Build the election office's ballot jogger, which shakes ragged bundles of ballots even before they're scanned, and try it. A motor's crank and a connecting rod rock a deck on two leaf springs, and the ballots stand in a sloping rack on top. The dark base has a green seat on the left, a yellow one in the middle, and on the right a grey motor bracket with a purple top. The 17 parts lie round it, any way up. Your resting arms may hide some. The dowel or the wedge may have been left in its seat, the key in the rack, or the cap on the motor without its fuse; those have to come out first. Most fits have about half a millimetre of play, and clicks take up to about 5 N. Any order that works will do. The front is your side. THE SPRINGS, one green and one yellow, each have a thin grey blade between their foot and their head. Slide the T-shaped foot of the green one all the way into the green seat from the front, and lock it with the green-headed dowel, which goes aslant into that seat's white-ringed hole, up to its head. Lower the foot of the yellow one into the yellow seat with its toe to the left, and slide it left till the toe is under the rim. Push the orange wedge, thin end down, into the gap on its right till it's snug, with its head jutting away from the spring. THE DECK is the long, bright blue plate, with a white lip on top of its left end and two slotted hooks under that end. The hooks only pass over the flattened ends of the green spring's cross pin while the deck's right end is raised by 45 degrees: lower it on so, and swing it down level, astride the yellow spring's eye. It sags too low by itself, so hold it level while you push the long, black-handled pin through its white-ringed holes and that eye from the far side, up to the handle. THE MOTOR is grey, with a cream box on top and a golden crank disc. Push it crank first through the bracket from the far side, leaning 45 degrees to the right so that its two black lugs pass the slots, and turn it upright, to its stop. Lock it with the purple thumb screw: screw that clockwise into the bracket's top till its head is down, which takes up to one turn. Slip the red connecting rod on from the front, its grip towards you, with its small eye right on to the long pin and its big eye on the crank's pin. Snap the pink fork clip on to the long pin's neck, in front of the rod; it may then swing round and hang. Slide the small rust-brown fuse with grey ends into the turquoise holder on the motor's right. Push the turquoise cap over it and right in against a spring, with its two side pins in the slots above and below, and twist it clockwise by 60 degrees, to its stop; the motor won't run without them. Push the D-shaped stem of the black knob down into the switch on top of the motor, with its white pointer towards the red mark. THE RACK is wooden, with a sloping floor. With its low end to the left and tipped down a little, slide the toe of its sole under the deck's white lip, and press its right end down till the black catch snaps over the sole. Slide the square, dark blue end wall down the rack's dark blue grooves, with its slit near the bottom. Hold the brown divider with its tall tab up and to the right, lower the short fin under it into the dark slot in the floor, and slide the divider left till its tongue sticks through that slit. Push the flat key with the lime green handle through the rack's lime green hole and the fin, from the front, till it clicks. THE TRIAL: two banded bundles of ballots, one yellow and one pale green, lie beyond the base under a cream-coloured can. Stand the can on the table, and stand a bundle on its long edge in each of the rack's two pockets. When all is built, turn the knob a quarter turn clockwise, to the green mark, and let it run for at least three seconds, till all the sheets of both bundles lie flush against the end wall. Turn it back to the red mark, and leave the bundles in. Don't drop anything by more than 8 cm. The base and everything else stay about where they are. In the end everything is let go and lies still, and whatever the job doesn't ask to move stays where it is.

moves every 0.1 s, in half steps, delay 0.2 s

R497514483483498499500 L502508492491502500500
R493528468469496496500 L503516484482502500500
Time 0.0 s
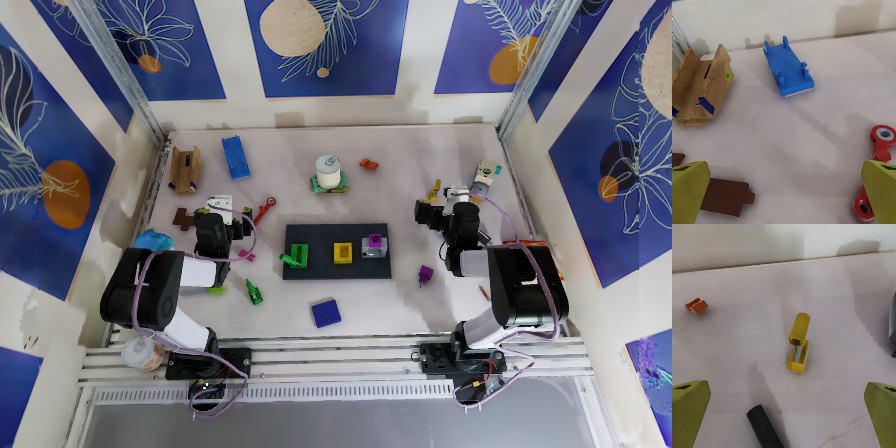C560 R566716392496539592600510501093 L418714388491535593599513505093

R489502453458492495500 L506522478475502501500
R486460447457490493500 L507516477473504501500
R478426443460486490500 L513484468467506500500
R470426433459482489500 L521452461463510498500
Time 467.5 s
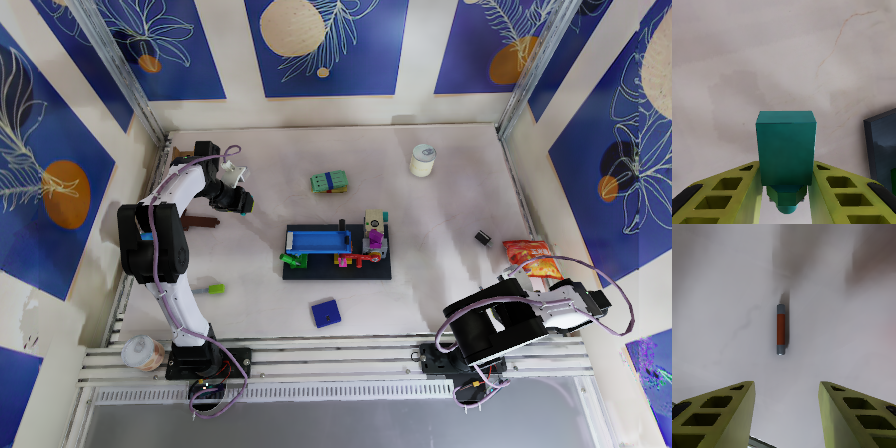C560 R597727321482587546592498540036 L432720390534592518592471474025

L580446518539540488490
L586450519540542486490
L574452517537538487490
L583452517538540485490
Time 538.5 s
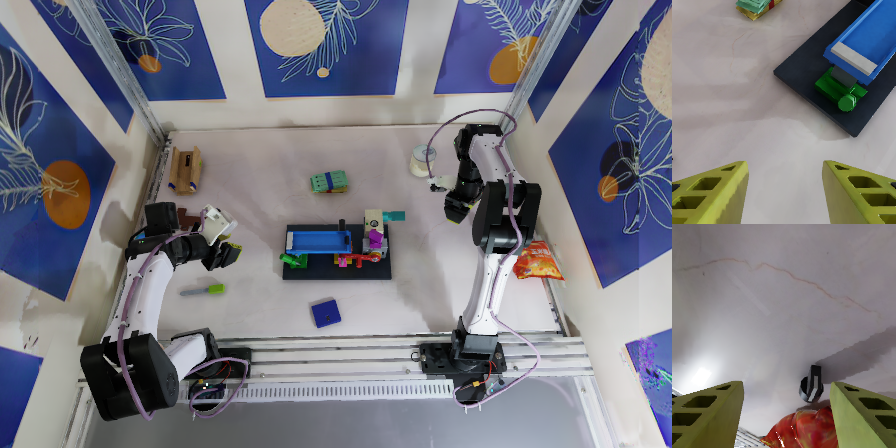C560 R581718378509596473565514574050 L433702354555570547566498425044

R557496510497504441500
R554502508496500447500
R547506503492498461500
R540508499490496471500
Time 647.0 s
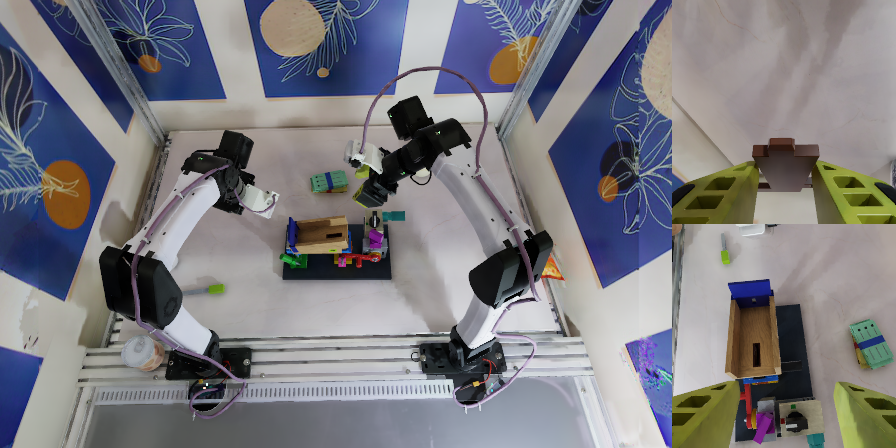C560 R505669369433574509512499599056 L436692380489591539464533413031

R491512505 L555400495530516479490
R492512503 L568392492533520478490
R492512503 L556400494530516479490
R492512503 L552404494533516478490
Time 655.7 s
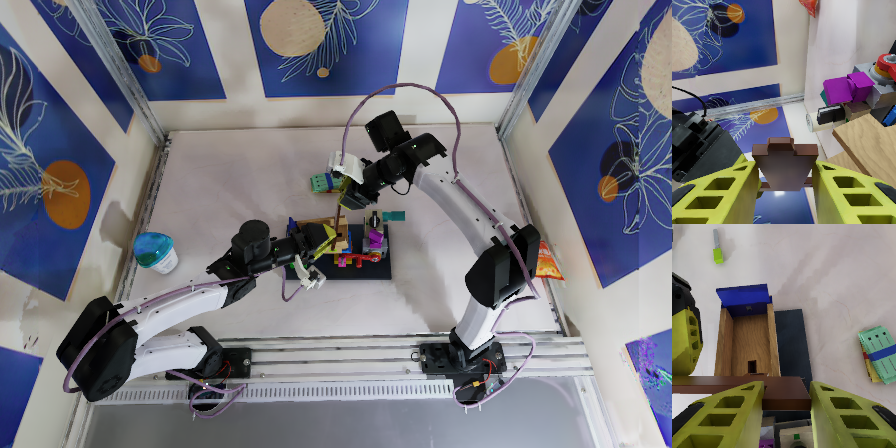C560 R497678369434574509512499599025 L495683346589520540477597502031

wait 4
L500500500500500500520
L500502500500500500520
L496504500499500502518
L492506498
L478506490496502503500
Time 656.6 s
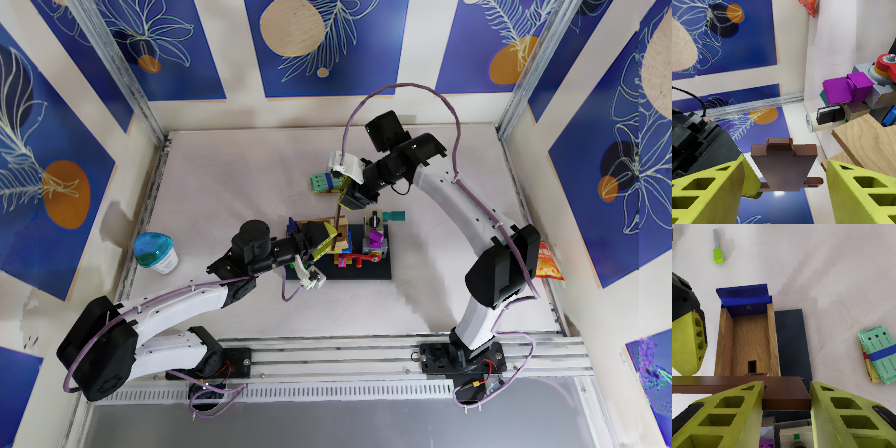C560 R497678369434574509512499599025 L495683347589520540477597502050

L464508483496502505500
L457502475496504505500
L457494475
L465496477
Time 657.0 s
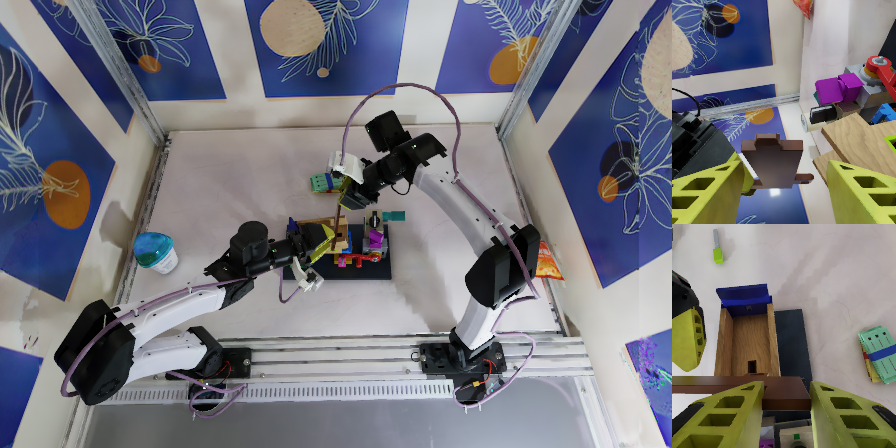C560 R497678369434574509512499599025 L493684345589522540476597500050

L470502479
L475506482
L474496485503502499500
L470486488508500497500
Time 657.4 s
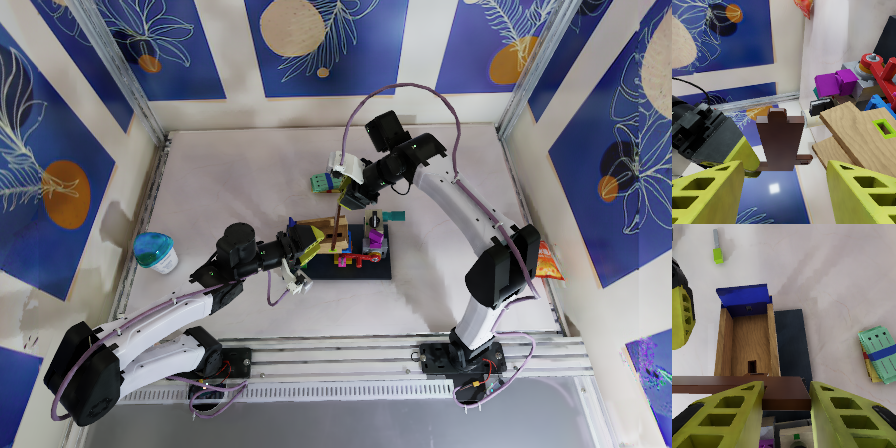C560 R497678369434574509512499599025 L488682343589522540476597499050

L476488491508500497500
L486490493
L494500493
L494502493
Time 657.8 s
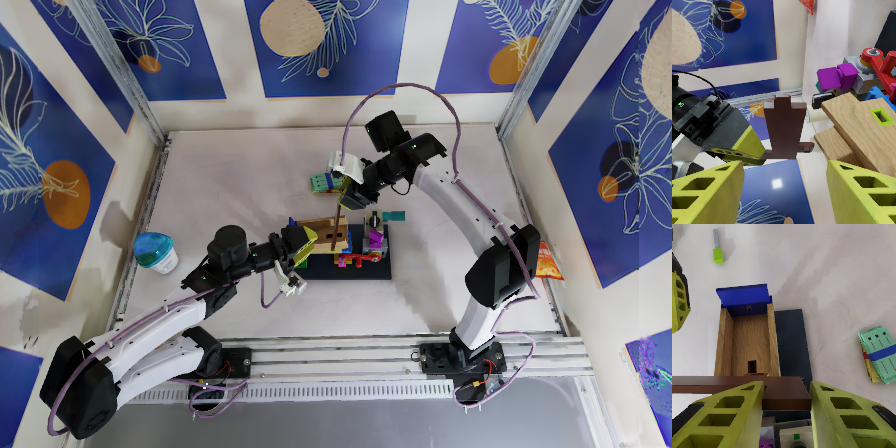C560 R497678369434574509512499599025 L485681343589520542478597501050

L494502495
L494502495
L495500496
L498498495
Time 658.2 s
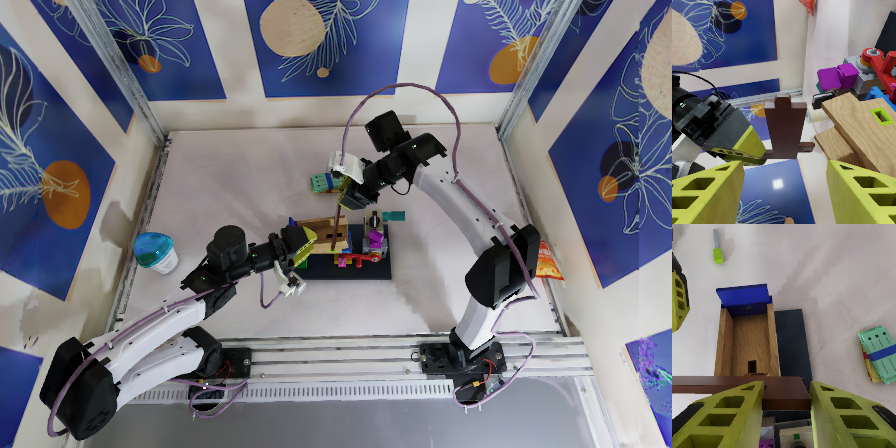C560 R497678369434574509512499599025 L484681343589520542477597501050

L499498497
hold
hold
hold
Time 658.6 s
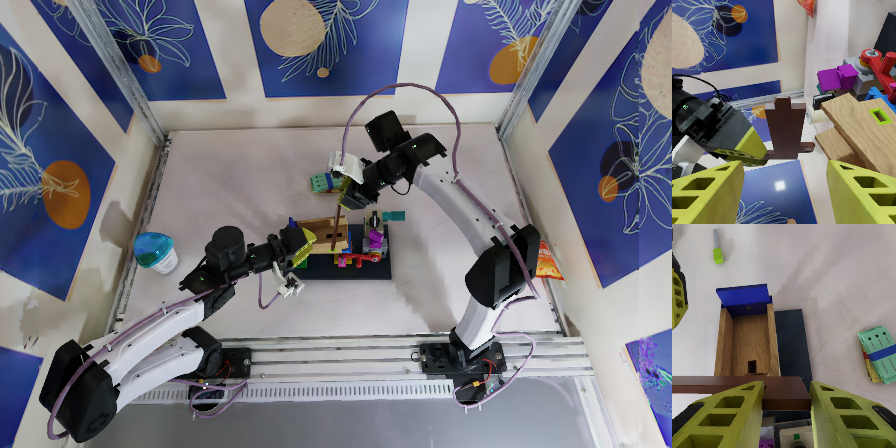C560 R497678369434574509512499599025 L484681342589520541477597503050

R504504500494508495490 L494512499486496502500
R510508498487518490490 L487522498474490503500
R511508496485524486490 L482522496468488502500
R511506492481526484490 L480518499465484499500
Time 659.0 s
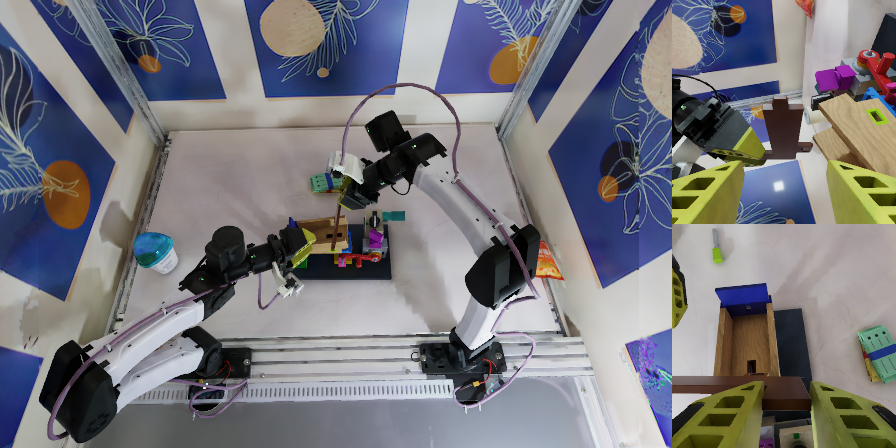C560 R497678370435575510514499599025 L484682342589521540476597501050

R511502490482528482490 L479516503465480499500
R513504491480528482490 L478514505465478499500
R514506489477536478490 L471512504459474498500
R514508489474544475490 L465510503453470496500
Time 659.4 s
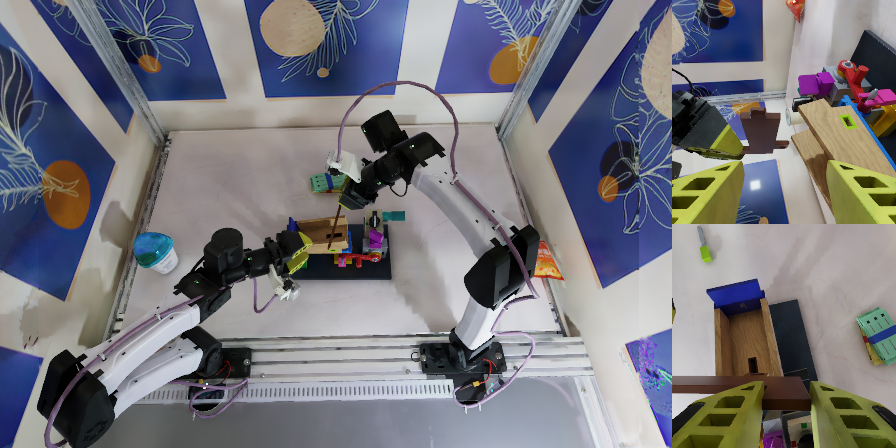C560 R497677369440579513524503597025 L481685340587528540476596486050

R513506486475550473490 L459504503450464494500
R516504485478554472490 L459500503450462494500
R520504485481558471490 L460494501450462494500
R523504489482560472490 L459494503451460492500
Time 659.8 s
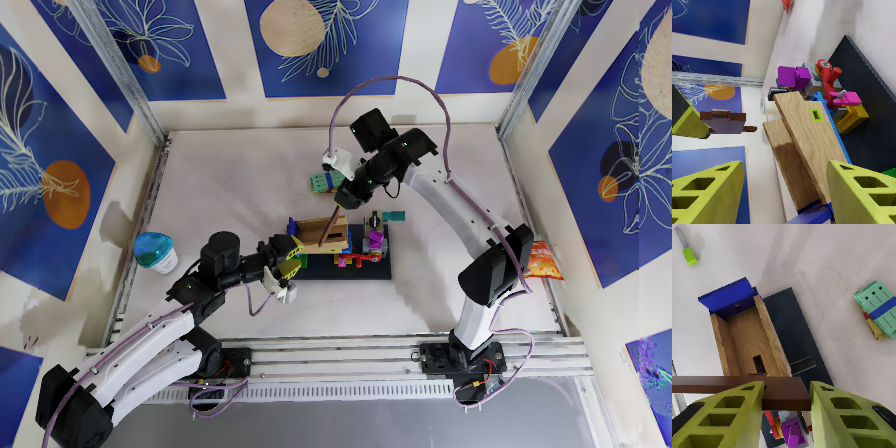C560 R497676368450585517541507591025 L476689338582537543478591464050

R525504490486562473490 L457496502451458492500
R524506491491562473490 L456498499451458492500
R525504490494564475490 L458496500452460493500
R524502491498564477490 L458492500455460492500
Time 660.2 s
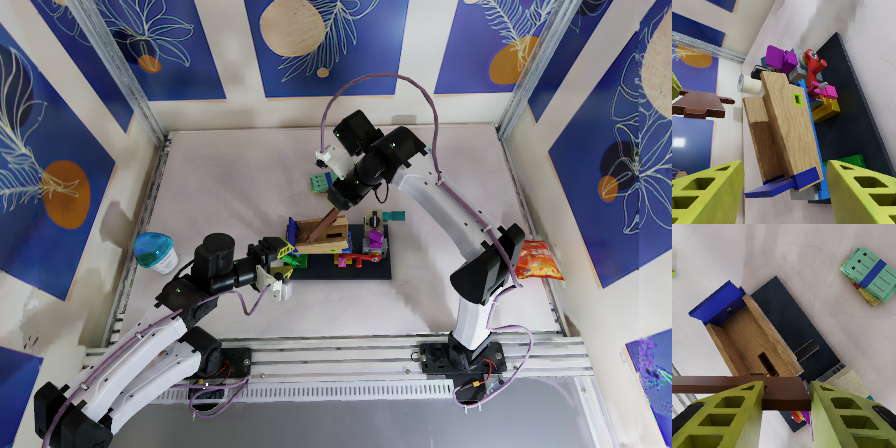C560 R497675367463590523563507577025 L471690337576546546488580442050

R525500494501564479490 L457494506457462493500
R526498497506564478490 L455496510458464491500
R527496499511564481490 L450498521458464491500
R527496499515564483490 L451498523459466487500
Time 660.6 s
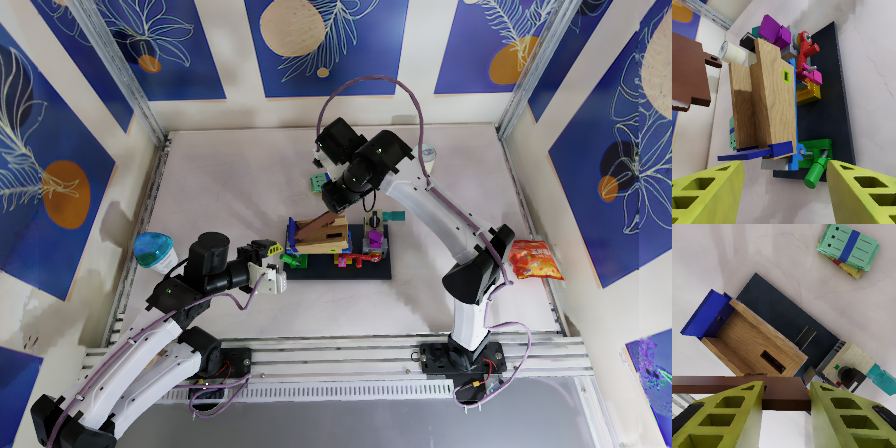C560 R496674364476592530581502558025 L464692337569554548501566425050

R527494499518564486490 L454502527459468485500
R526490501521564488490 L457504526457468484500
R526490501524562491490 L458502527458470480500
R526488501528560493490 L460500528462470477500
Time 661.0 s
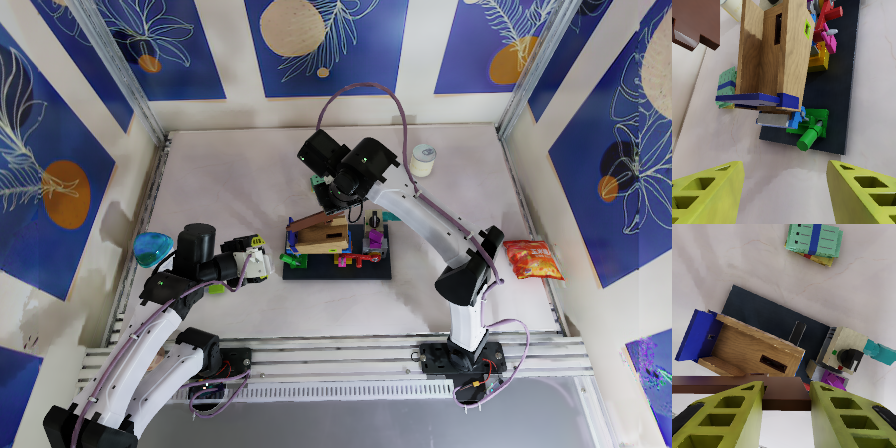C560 R495673363489591540593496535025 L454694342560562551520550416050

R524492500529556494490 L460500528463468476500
R523498498528550493490 L463500527464468474500
R521520497519538487490 L462498528466468473500
R523544498509528477490 L461496530467466471500
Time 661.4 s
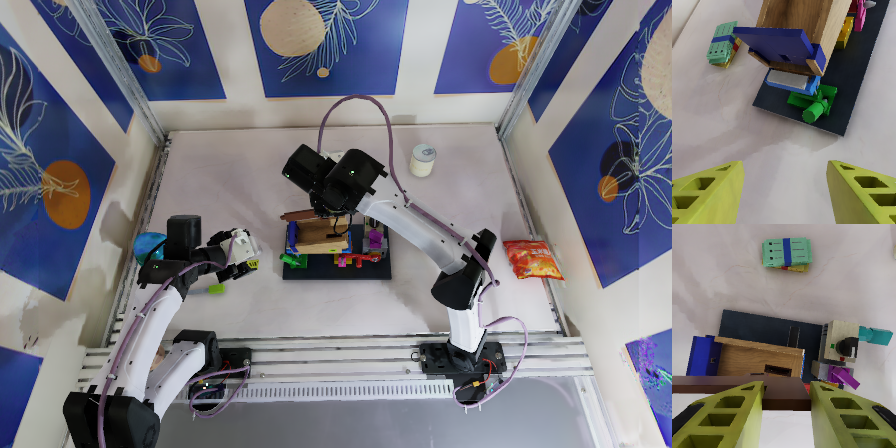C560 R494671361498586552599496512025 L445698347555568549540531413050

R528560502499520473490 L464498529469468472500
R528564507496512471490 L470494526474472475500
R529550505495508473490 L482490520482480478500
R528540507497506479490 L486488515485486484500
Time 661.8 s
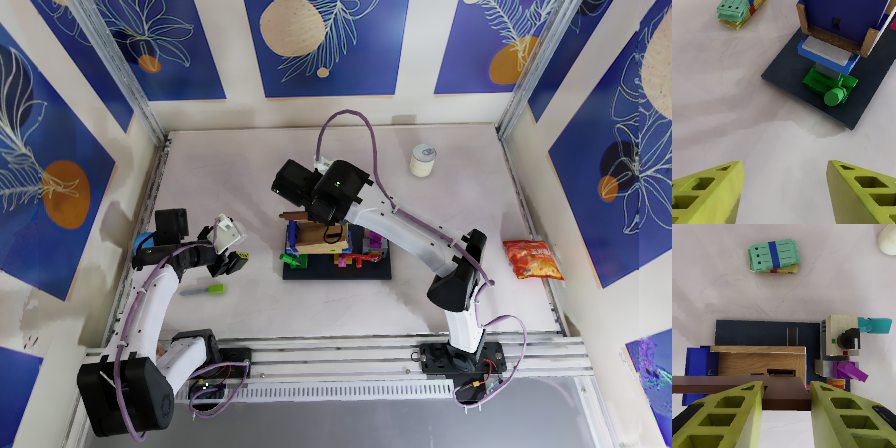C560 R494676360506584554600493500025 L437702352553570547558510419050

R530536507499506479490 L490488513491490487500
R530534507498506481490 L492486512492492489500
R527528508499506484490 L498486508495494491500
R523524509501504485490 L503484508496496494500
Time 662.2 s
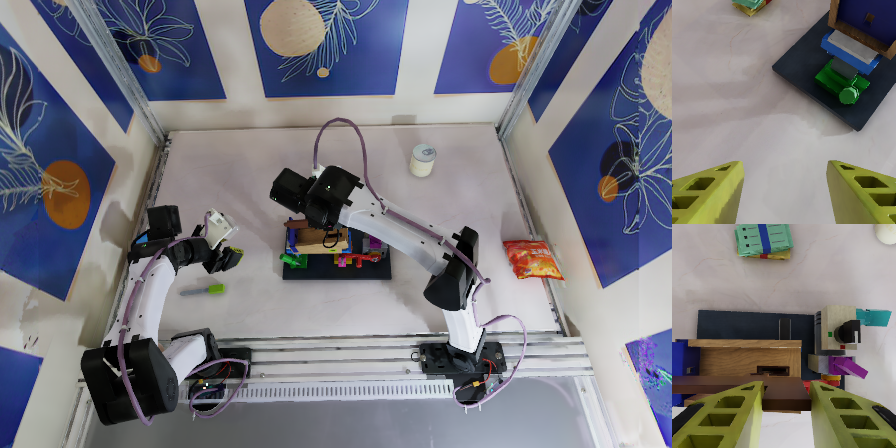C560 R495681359511586551599487500025 L433703354553571547565502424050

R523528509501504485490 L506484507496498494500
R522526510500504487490 L506484507496498494500
R523524509500504487490 L506484507498500495500
R528526507499504484490 L506484507498500495500
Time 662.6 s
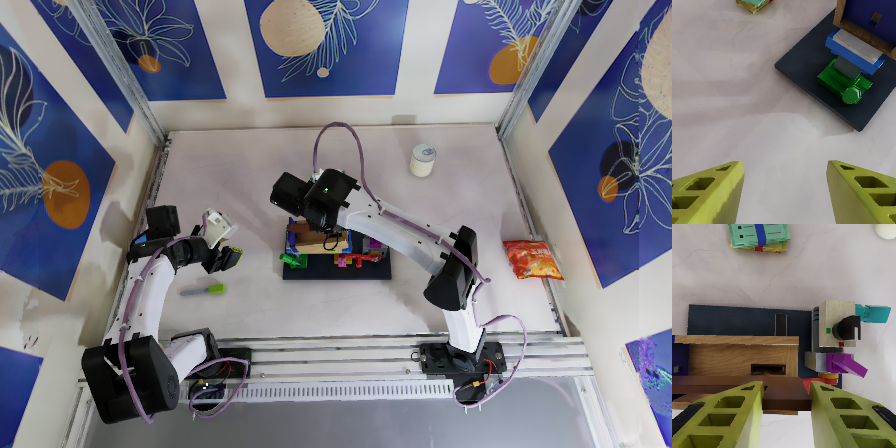C560 R495684359513586550599485500025 L432704354553571547566501425050

R531526506498504481490 L505486504
R531524506498504481490 L504492502
R531524506498504481490 L503498499
R531524506498504481490
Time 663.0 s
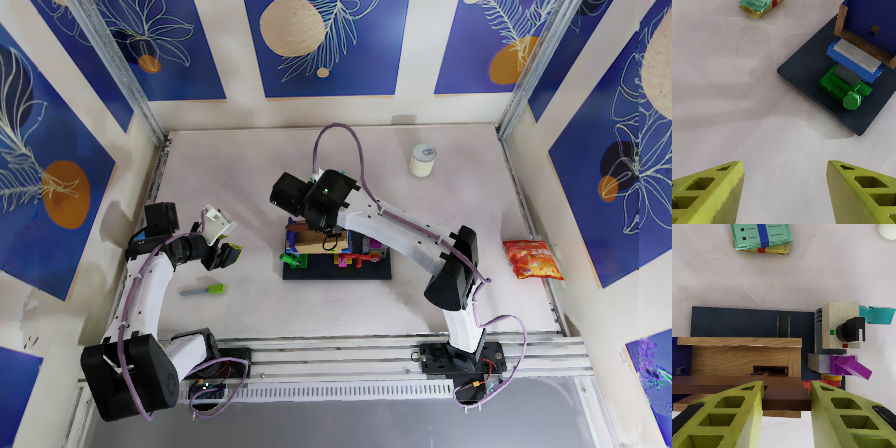C560 R495684359512586550599486500025 L432702355553570547566500425050

R531524506498504481490
R531524506498504481490
R528524507497504483490
R528524507497504483490
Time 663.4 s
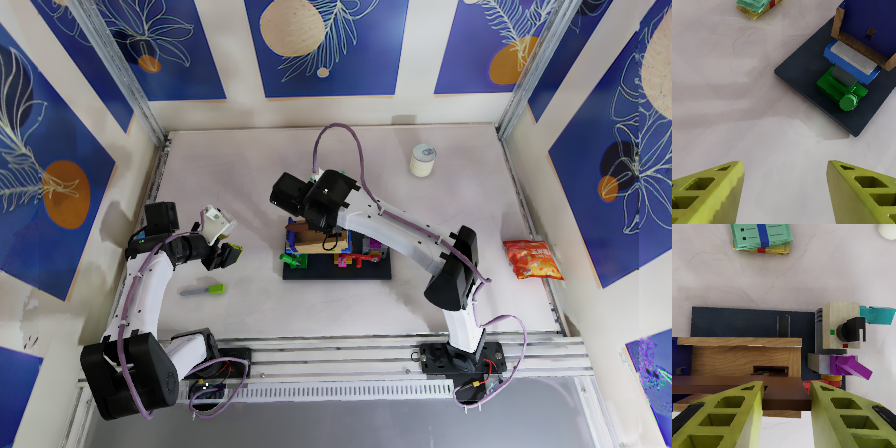C560 R495684360512586550599486500025 L433702355554570547566498425050

R528524507498504481490
R526524506498504481490
R526524506498504481490
R526522506497502483490
R526522506497502483490
R524522505497502483490
R525522503497502483490
R524522505497502483490
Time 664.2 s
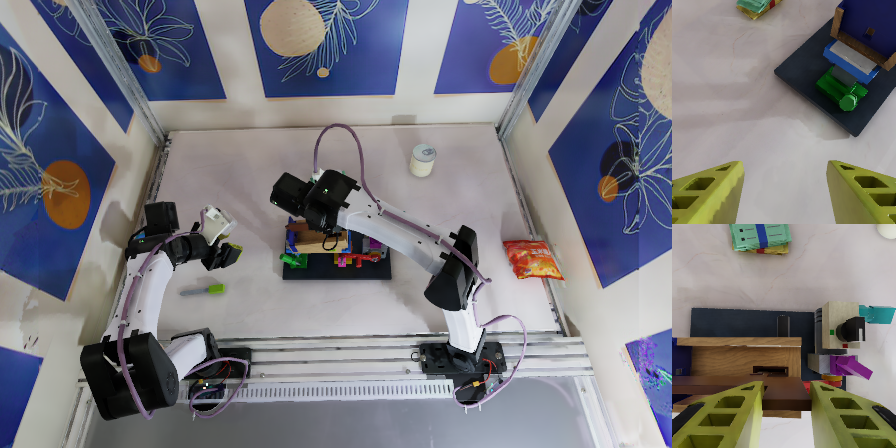C560 R495684360512586550599486499025 L433702355554570547566498425050

R524522505497502483490
R524522505497502483490
R525522503497502483490
R524522505497502483490
R525520503497502483490
R524520505497502483490
R524520505497502483490
R524520505497502483490
R524520505497502483490
R525520503497502483490
R524520505497502483490
R524520505497502483490
R524520505497502483490
R524520505497502483490
R525520503497502483490
R525520503497502483490
R524520505497502483490
R524520505497502483490
R525520503497502483490
R525520503497502483490
R524520505497502483490
R524520505497502483490
R524520505497502483490
R525520503497502483490
R525520503497502483490
R525520503497502483490
R524520505497502483490
R525520503497502483490
R525520503497502483490
R525520503497502483490
R524520505497502483490
R524520505497502483490
R525520503497502483490
R525520503497502483490
R525520503497502483490
R525520503497502483490
R525520503497502483490
R524520505497502483490
R524520505497502483490
R525520503497502483490
R525520503497502483490
R525520503497502483490
R525520503497502483490
R525520503497502483490
R525520503497502483490
R525520503497502483490
R524520505497502483490
R525520503497500483490
R525520503497500483490
R526518501496500480490
R528514498494500480490
R526508497493500477490
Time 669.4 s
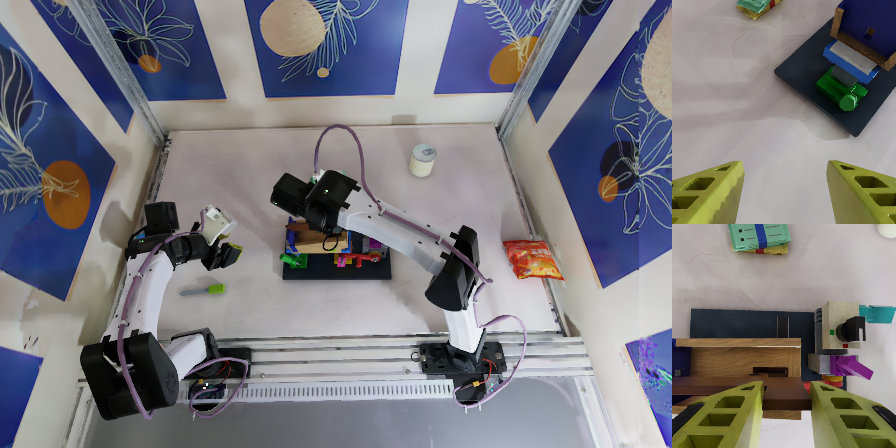C560 R495685360512585550599487499025 L433702355554570547566498425050

R525502494493500477490
R522496495493500477490
R520490494493500477490
R518486495494500480490
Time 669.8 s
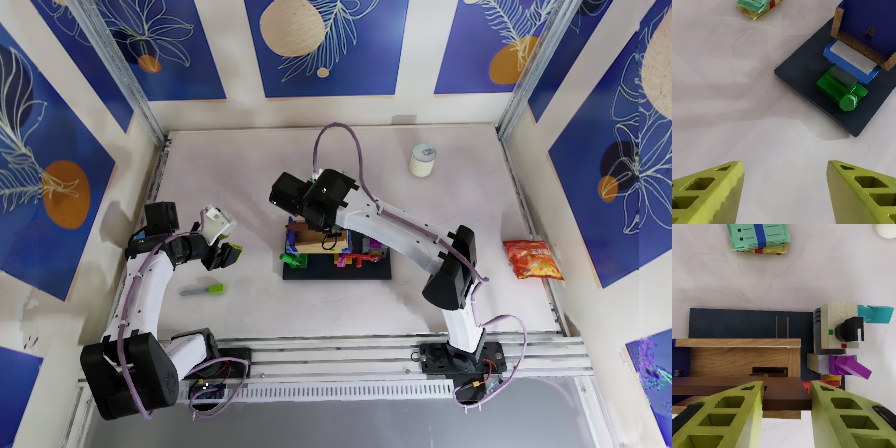C560 R495684360514586550599485499025 L433702355554570547566498425050

R515484496497498483490
R519484498500500487490
R521484503501500489490
R521488503500500491490
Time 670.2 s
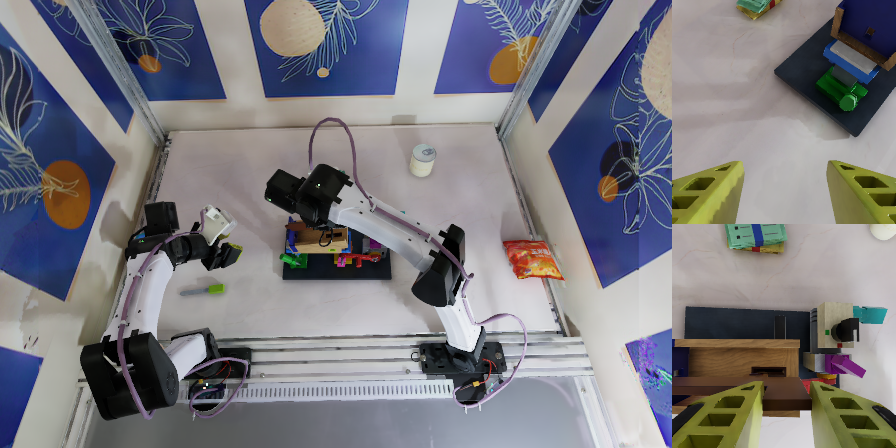C560 R494683360517586548598481499025 L433702355554570547566498425050

R521490503502500492490
R521494501501500494490
R521500501501500494490
R521504501501500494490
R521508501502500492490
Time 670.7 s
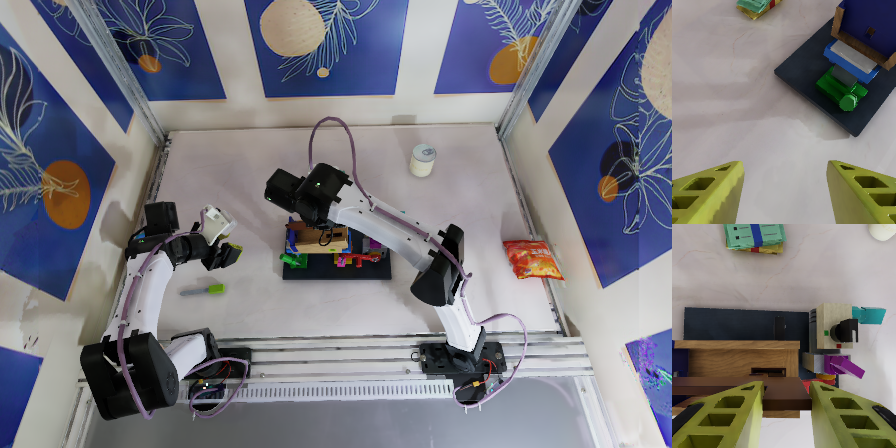C560 R495683360517586548598481499025 L433702355554570547566498425050

R521512501500500491490
R521514501498500490490
R522518500499500488490
R524520500497500488490
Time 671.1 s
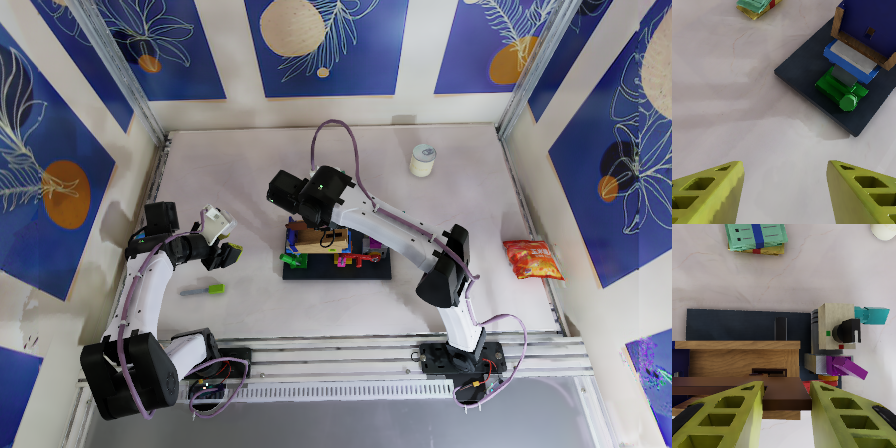C560 R495684360515586549599483499025 L433702355554570547566498425050

R525522499496500485490
R525522499495500482490
R525520499495500482490
R525520499495500482490
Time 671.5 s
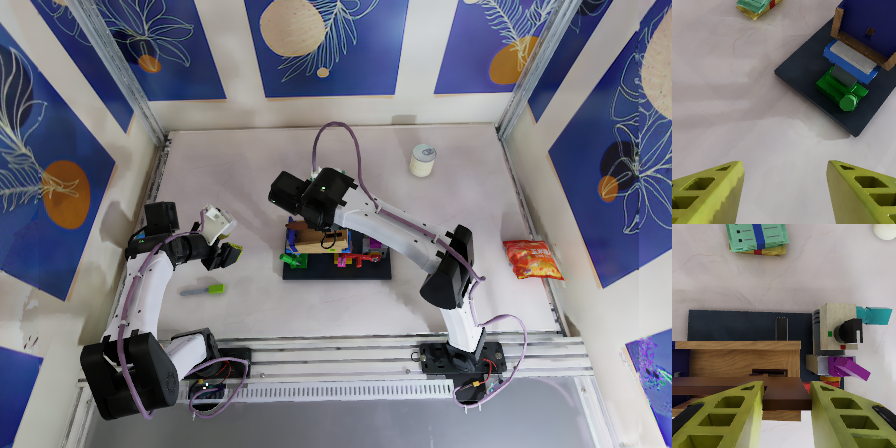C560 R495684360514585550599485498025 L433702355554570547566498425050

R525520499495500482490
R525520499495500482490
R525520499495500482490
R525520499495500482490
R525520499495500482490
R525520499495500482490
R525520499495500482490
R525520499495500482490
R525520499495500482490
R525520499495500482490
R525520499495500482490
R525520499495500482490
R525520499495500482490
R525520499495500482490
R525520499495500482490
R525520499495500482490
R525520499495500482490
R525520499495500482490
R525520499495500482490
R525520499495500482490
R525520499495500482490
R525520499495500482490
R525520499495500482490
R525520499495500482490
R525520499495500482490
R525520499495500482490
R525520499495500482490
R525520499495500482490
R525520499495500482490
R525520499495500482490
R525520499495500482490
R525520499495500482490
R521518497494500484490
R519518498495500487490
R513514495496498489490
R509510495497498492490
R504506495497498496490
R501502494498498499490
R498498495
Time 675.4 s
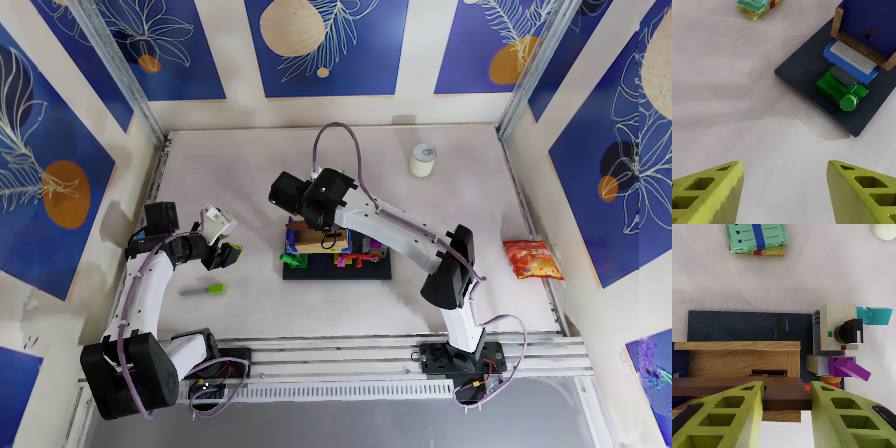C560 R495684360514585550599485498025 L433702355554570547566498425050

R498496495499498502490
R498496495
R498494495
R502494496
R506494501
R511494501
R513492500
R518492500
R522490500
R525488499
R528486498
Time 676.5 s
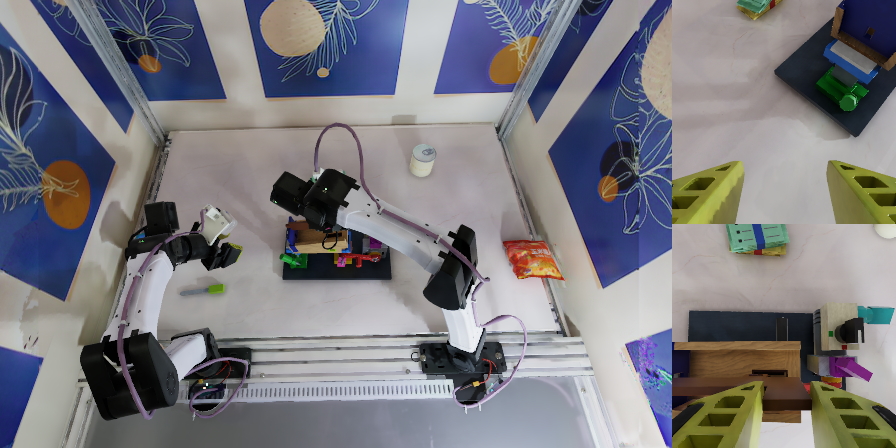C560 R495685360513586550599486498025 L433702355554570547566498425050

R528484498
R530484497500498496490
R528484498
R527484495
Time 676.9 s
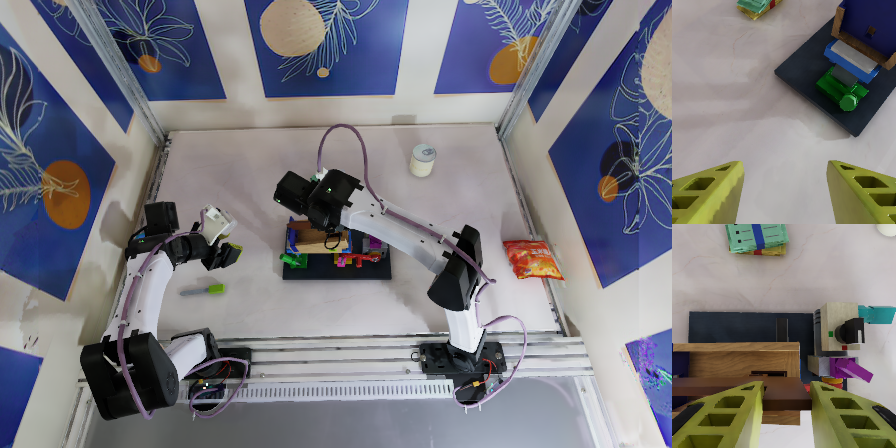C560 R496685361512586550599488497025 L433702355554570547566498425050

R527482495498498495490
R525482494498498495490
R525482494498498495490
R525482494498498495490
R525484494498498495490
R521484492
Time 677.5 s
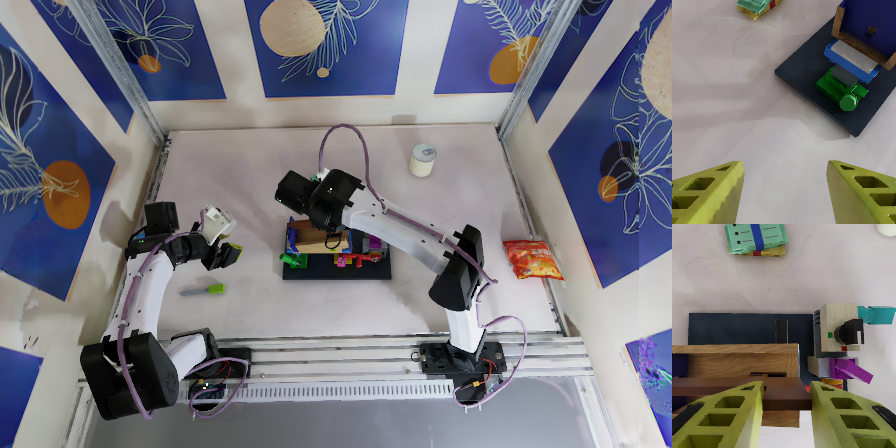C560 R497685361512586550599488497025 L433702355554570547566498425050

R511486492
R495480497506498507490
R487480500506498510490
R488484503506500510490
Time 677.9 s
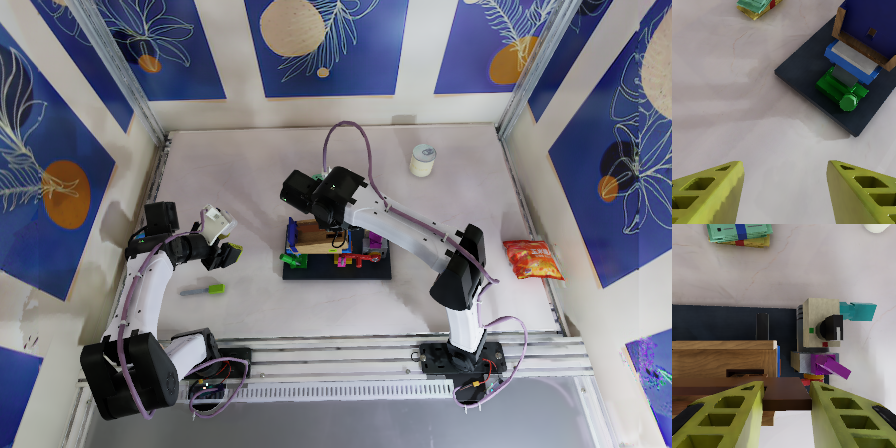C560 R501685360517586547598481498025 L433702355554570547566498425050

R487492505506500507490
R486498507504500506490
R486498507505500504490
R487498505
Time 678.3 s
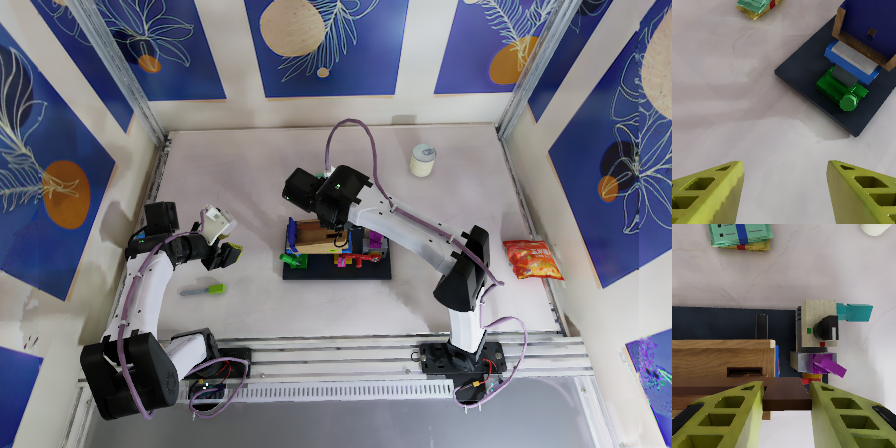C560 R502683360516586548599483498025 L433702355554570547566498425050

R488498506
R489500504
R490500502
R493500501
R496502500
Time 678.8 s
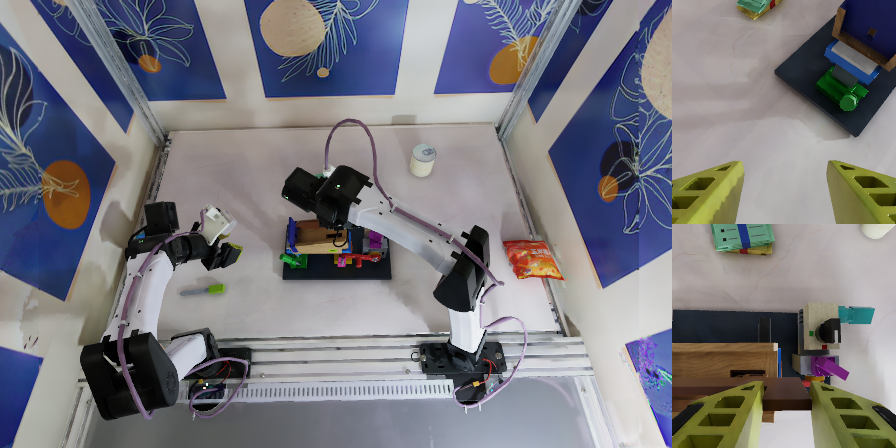C560 R501683361515586549599484498025 L433702355554570547566498425050

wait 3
R499502497
R498504495500500496490
R497508492500500491490
R497510492499500488490
